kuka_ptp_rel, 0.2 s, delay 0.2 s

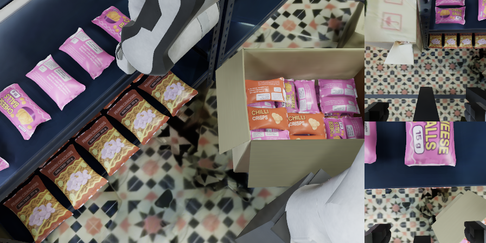R joints -11 23 6 -137 -7 160 45, 495 -303 618, 0 0 -100, 2 -100 0, 78. L joints 1 -38 0 -159 0 120 45, 329 272 868, 0 1 -100, 0 -100 -1, 78. Camera 139 -9 1316, 26 -28 -93, -73 -69 0

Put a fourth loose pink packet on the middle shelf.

R: PTP_REL {A1 -0.05, A2 0.01, A3 -0.01, A4 0.00, A5 0.00, A6 0.01, A7 -0.05}
